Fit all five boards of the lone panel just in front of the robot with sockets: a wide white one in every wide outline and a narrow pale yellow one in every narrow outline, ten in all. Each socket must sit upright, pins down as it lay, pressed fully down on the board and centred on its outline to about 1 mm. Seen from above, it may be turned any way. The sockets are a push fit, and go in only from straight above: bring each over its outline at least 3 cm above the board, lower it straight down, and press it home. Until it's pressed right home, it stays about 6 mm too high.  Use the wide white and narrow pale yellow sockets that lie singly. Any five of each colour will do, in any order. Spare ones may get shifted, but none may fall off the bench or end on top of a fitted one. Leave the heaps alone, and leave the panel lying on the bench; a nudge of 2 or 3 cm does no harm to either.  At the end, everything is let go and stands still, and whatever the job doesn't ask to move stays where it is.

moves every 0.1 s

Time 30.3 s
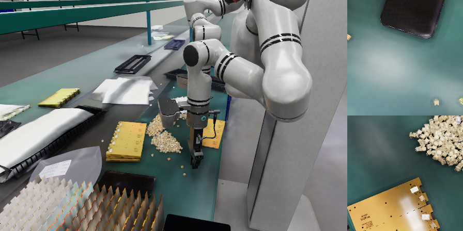C529 R524610437500600500423500564008e520516488 L514611377500600500484500599013e548539337

hold
hold
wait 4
R500504501 L495504499
R500507502 L490508498
R500511502 L484513499
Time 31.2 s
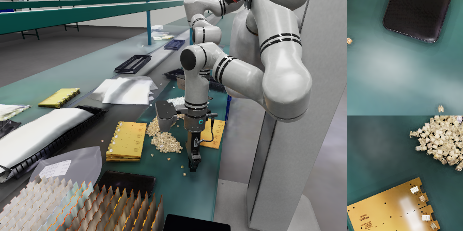C529 R524612437500600500423500564008e520517487 L512614375500600500484500599013e547539337

R500512501 L482517500500499500500
R501511500e499497497 L486515501
R501509500e499494496 L491511502
R498508500 L496507502
R499509500 L499504502
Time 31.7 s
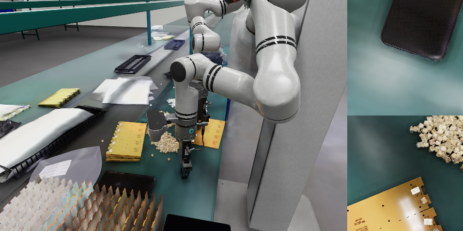C529 R524617437500600500423500564008e521517486 L507620375500600499483500598013e545540339

R500508500 L500502502501500500487
R501507500 L500501502501500500487
R501504500 L501501501500500500495
R500502500e499495499
R500500500500500500514e498493499 L501500502
